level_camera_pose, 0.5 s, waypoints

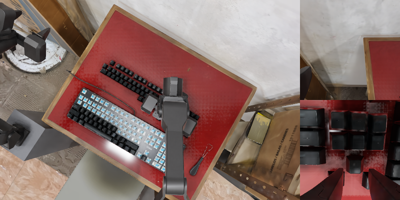R 59 857 29, 0 100 -1, 86 0 -51, 22. L -310 600 266, 39 63 67, 86 2 -52, 86. Camera 890, 0 99 10, 100 0 0
R515714257500600499586500449022 L422650316539563567586502448086

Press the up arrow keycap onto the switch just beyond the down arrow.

R515718257500600499586500448022 L422650316539563568586502448086
